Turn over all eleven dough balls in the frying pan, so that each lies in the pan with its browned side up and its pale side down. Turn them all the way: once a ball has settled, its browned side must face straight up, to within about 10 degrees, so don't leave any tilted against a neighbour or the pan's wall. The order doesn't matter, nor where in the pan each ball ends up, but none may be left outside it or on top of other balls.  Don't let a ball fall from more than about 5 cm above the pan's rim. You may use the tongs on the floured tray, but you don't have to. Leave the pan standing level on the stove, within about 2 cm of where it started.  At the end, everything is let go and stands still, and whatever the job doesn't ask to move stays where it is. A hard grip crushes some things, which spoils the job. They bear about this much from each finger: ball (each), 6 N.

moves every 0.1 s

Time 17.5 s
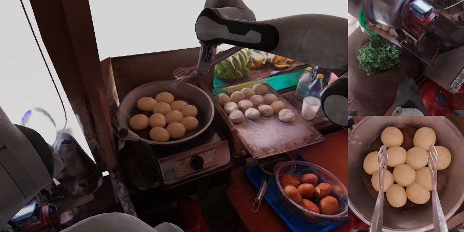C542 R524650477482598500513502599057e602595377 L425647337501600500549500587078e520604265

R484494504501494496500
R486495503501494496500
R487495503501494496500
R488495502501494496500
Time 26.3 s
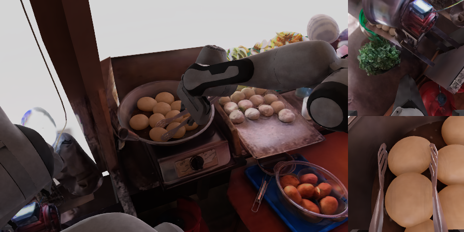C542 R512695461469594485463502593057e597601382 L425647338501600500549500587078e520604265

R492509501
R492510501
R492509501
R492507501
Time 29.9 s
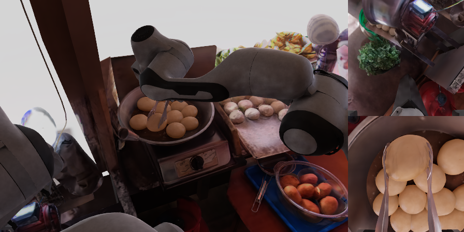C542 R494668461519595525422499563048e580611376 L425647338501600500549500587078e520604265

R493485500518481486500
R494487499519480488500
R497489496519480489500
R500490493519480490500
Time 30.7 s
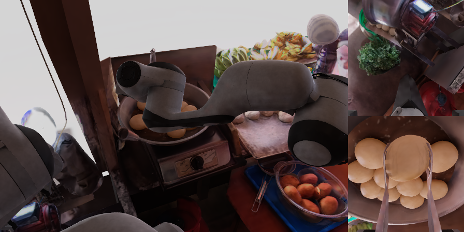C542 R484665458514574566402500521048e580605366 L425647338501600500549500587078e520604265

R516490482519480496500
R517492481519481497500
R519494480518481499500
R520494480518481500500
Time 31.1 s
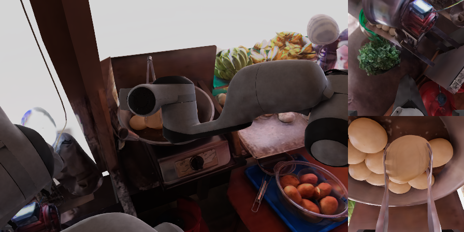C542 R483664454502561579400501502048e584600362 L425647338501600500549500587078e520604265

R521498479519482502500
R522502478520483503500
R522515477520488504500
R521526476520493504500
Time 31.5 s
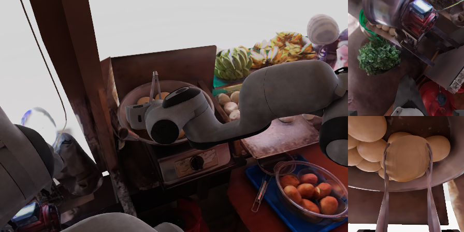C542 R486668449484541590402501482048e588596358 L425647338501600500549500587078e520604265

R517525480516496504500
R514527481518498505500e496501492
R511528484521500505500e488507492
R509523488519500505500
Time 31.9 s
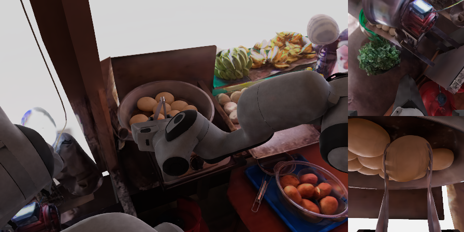C542 R489677444481528594402502480048e587596356 L425647338501600500549500587078e520604265

R506525488519500505500
R505523487521499506500
R504517489519499506500
R503512490516498505500
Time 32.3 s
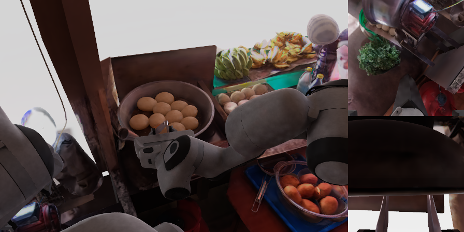C542 R491687440482509598402502482048e580601354 L425647338501600500549500587078e520604265

R501504494511498504514
R502499498507498503507
R502495501505498503500
R502492502504498503495
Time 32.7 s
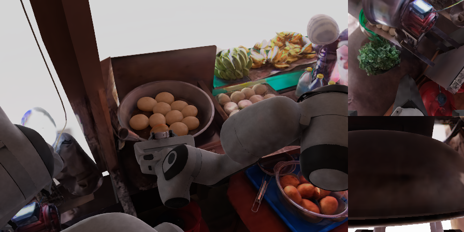C542 R491689438482505598402503482055e577603353 L425647338501600500549500587078e520604265

R502491501504498503500
R502491501504498503495
R502493501503498503500
R503495500502499502500
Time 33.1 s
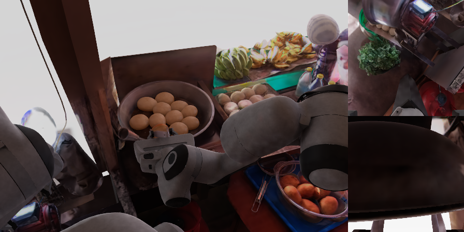C542 R490688439481502598402501481055e577603353 L425647338501600500549500587078e520604265

R503497499
R503498497
R502498497
R501481501495499499500
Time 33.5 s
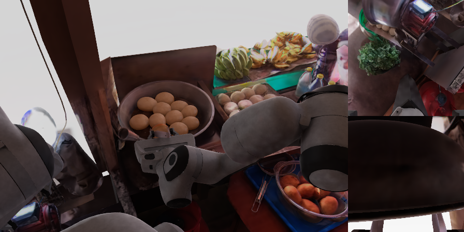C542 R491688439480501598402500480056e577603352 L425647338501600500549500587078e520604265

R500464506489500498500
R499448513482500496500
R500437518476500494500
R499438521472501494500
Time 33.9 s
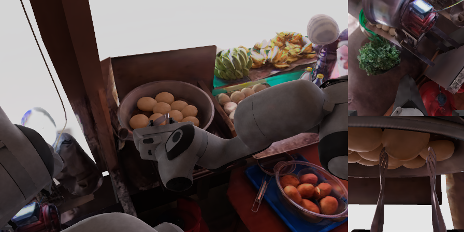C542 R491675442480516597402500480056e586596354 L425647338501600500549500587078e520604265

R497443524471500494500
R493462525472500494500
R490479525473499494500
R486493526473499495500
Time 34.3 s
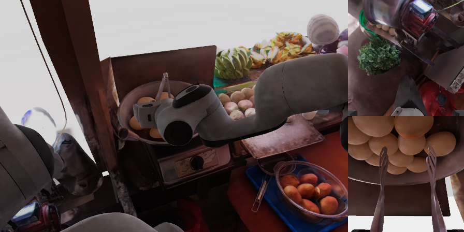C542 R492662448484543589402501482056e595591357 L425647338501600500549500587078e520604265

R484500526474498495500
R481501528474498496500
R479502530474497496500
R478503531475497497500
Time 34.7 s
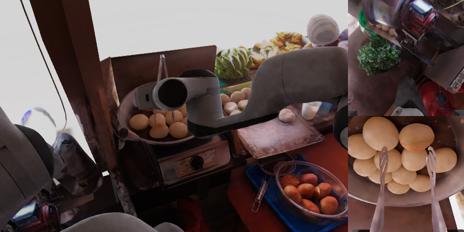C542 R492661454488567573402502482056e595593362 L425647338501600500549500587078e520604265

R477503533475497497500
R478505533475498497500
R478506533475498497500
R478512533474498498500
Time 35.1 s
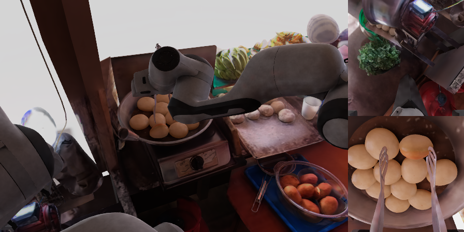C542 R491663460493584554402503482056e592597369 L425647338501600500549500587078e520604265

R478517533474498498500
R479515527481498500500
R479515526483498501500
R480515522484498502500
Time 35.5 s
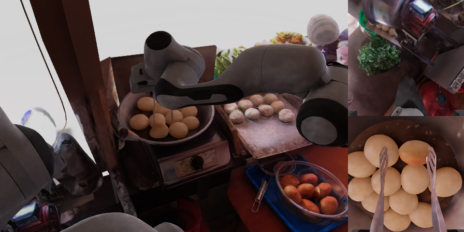C542 R489668466498593538402505482056e587605377 L425647338501600500549500587078e520604265

R482513520484497502500
R484509519486497503500
R485508518488497503500
R486507516489498504500
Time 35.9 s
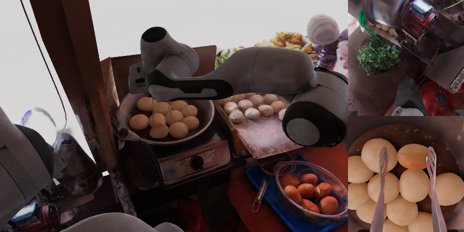C542 R488672468501596527402506482056e583612382 L425647338501600500549500587078e520604265

R487507515490498504500
R487507514490498505500
R488507514490497505500
R489505513491497505500
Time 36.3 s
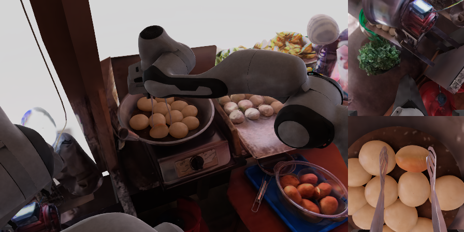C542 R487674470502598521402506482056e581617385 L425647338501600500549500587078e520604265

R490502512493497506500
R490500511495498506500
R491498509495498506500
R492498508496498506500
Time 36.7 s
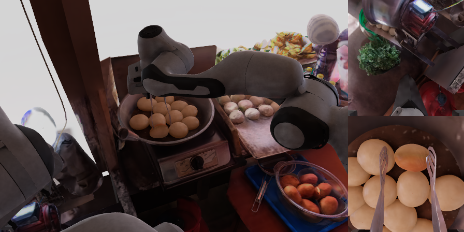C542 R486675470502598519402506482056e580620386 L425647338501600500549500587078e520604265

R492498508496498506500
R494497509497498505500
R495495508498499504500
R496494505500499503500
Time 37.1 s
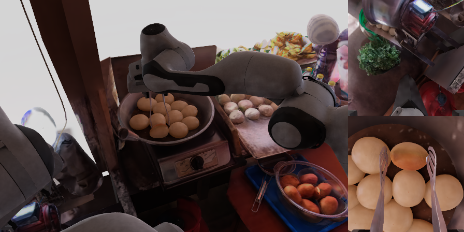C542 R485676472498599516402501480056e580622388 L425647338501600500549500587078e520604265

R496494502
R497496499
R499498498
hold
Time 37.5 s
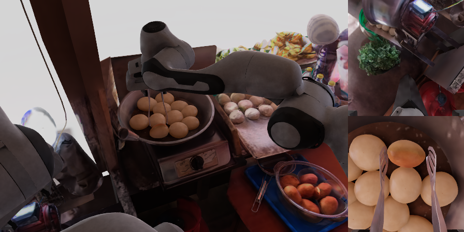C542 R484674473496599516402500480056e579623389 L425647338501600500549500587078e520604265

hold
hold
hold
hold
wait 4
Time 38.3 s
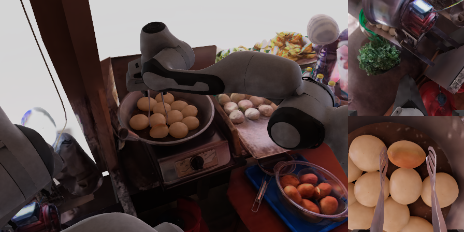C542 R484675473497599516402500480056e579623389 L425647338501600500549500587078e520604265

hold
R501498500
R501498500
R501498500
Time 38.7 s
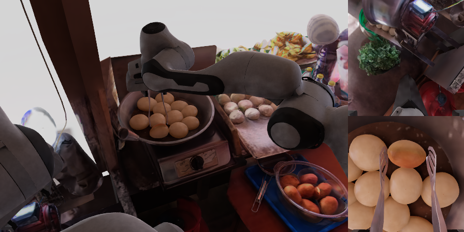C542 R484675473497599516402500480056e579623389 L425647338501600500549500587078e520604265

R501498499
hold
hold
hold
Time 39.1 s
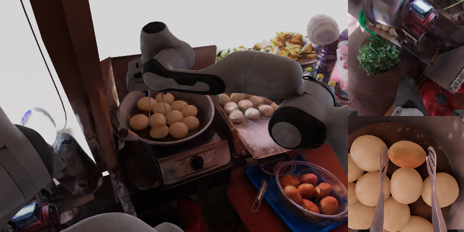C542 R484674472497599516402500480056e580622388 L425647338501600500549500587078e520604265

hold
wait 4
R499510503498500500500
R499519504496500499500
R499519504496501499500
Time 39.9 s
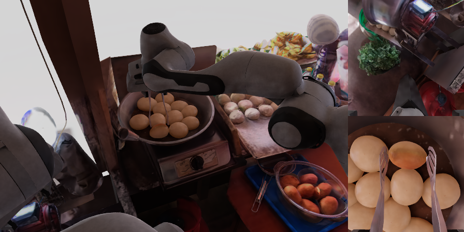C542 R485676472498599516402501479056e580622388 L425647338501600500549500587078e520604265

R499523503496501500500
R499522502
R498520502
R498518501
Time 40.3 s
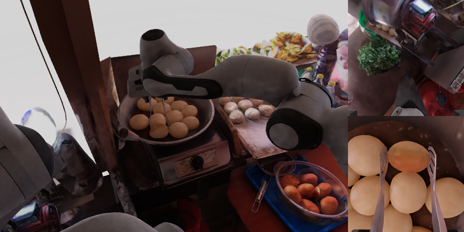C542 R485682472499599514402502479056e579624389 L425647338501600500549500587078e520604265

R498513502
R499512502
R499511501
R499512501
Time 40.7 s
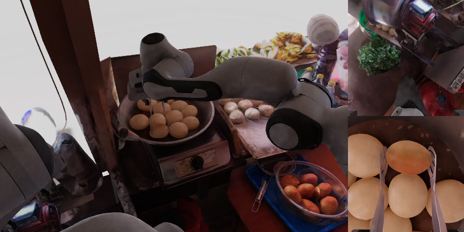C542 R485684472499599514402502479056e579624389 L425647338501600500549500587078e520604265

R499512501
R499510501
R499508501
R499506502
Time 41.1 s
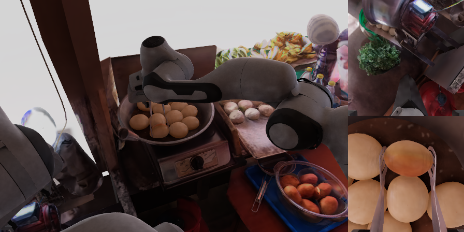C542 R485687471499599514402502479056e579624389 L425647338501600500549500587078e520604265

R499504502
R499503502
R499503502
R499503502499501501495
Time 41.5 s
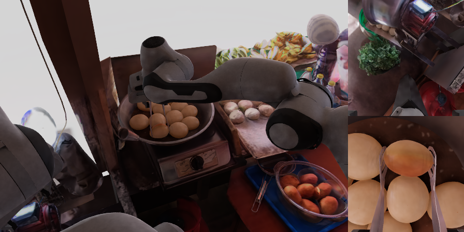C542 R485687471499599514402502479054e579624389 L425647338501600500549500587078e520604265

R499503502499501501495
R498503501499500501495
R498503500499500501495
R498502500499500501495
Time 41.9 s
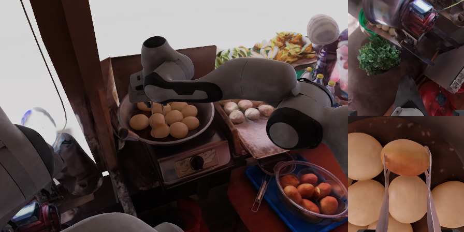C542 R485688472498599513402501480047e579624390 L425647338501600500549500587078e520604265

R498501500500500501495
R497500500500500501495
R498500500500500500495
R498500500500500500509
